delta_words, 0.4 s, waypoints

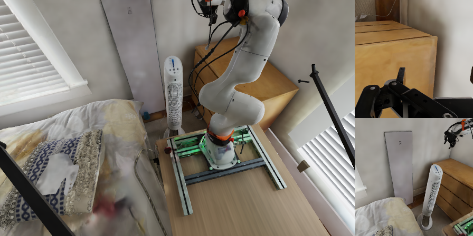R 205 521 1195, -8 91 41, -35 -41 84, 89. Camera 958, 0 81 58, 100 0 0

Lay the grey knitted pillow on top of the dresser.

R left 7 up 51 near 9 tipnear 1 ccw 2 tipleft 4 close 1
